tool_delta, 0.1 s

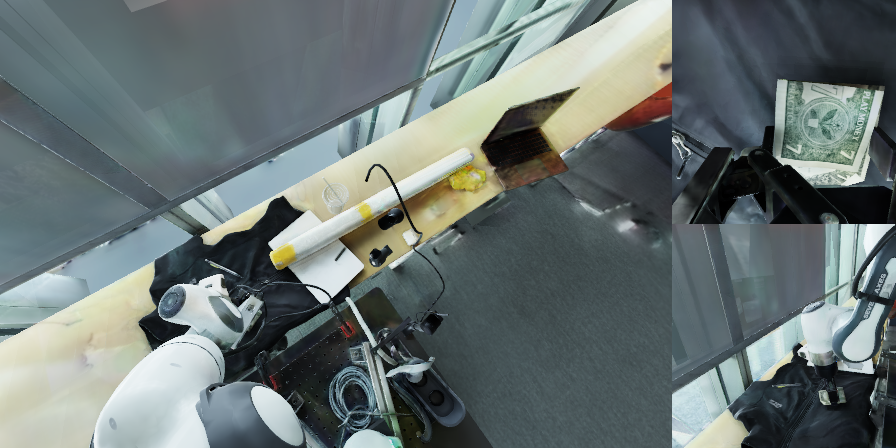R -271 940 15, 18 98 -7, -47 3 -88, 71. Camera 986, 2 94 33, 100 -2 0

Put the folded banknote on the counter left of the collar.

R500501496500499500481
